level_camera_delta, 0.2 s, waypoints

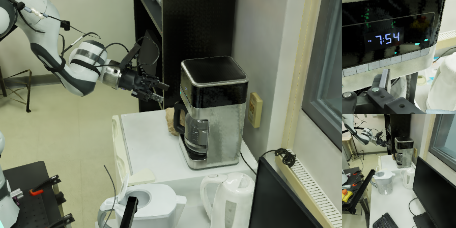R -19 709 1256, 93 29 -21, -21 -3 -98, 84. Camera 1005, 0 53 85, 100 0 0

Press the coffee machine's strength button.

R515510468503499499499
